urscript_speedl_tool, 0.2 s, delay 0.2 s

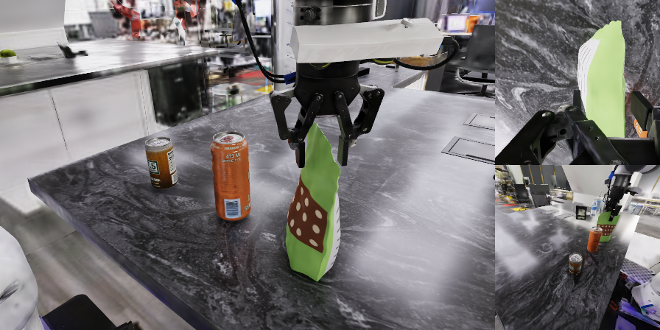R 95 202 422, 0 100 0, -100 0 -7, 54. Camera 372, -2 45 89, 100 3 0

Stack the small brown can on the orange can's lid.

speedl(in_tool([-0.004, 0.002, -0.127, 0.00, 0.00, 0.00]), a=5)
rq_move(88)
